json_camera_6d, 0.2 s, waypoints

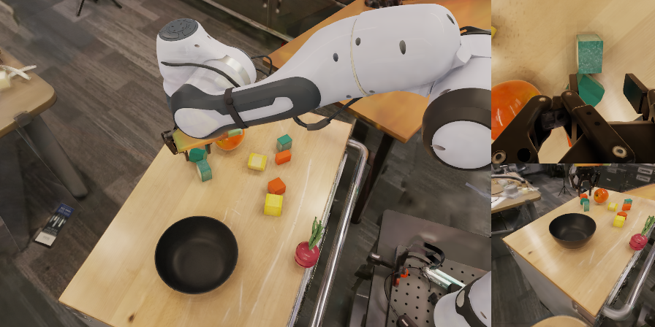R -115 -26 942, 1 58 81, -91 33 -23, 51. Camera 817, 0 -60 -80
{"arm": {"position": [-0.115, -0.026, 0.942], "rotation": [0.406, 0.741, -0.534, -0.914, 0.333, -0.233], "gripper": 0.051}}

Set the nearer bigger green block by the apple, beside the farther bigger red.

{"arm": {"position": [-0.104, -0.020, 0.931], "rotation": [0.382, 0.741, -0.553, -0.924, 0.307, -0.228], "gripper": 0.050}}
